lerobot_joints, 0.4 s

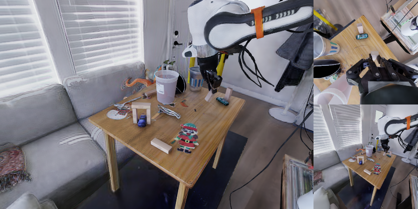R joints -24 -1 24 -109 -15 95 -46, 493 -78 115, -22 -27 -94, -75 66 -1, 24. Camera 339 587 433, 47 -71 -53, -83 -56 1
{"j1.pos": -24.4, "j2.pos": -1.0, "j3.pos": 23.5, "j4.pos": -109.4, "j5.pos": -15.5, "j6.pos": 95.2, "j7.pos": -45.7, "grip.pos": 28}

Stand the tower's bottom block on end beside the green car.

{"j1.pos": -22.2, "j2.pos": 8.1, "j3.pos": 25.2, "j4.pos": -104.3, "j5.pos": -33.7, "j6.pos": 85.8, "j7.pos": -46.4, "grip.pos": 0}
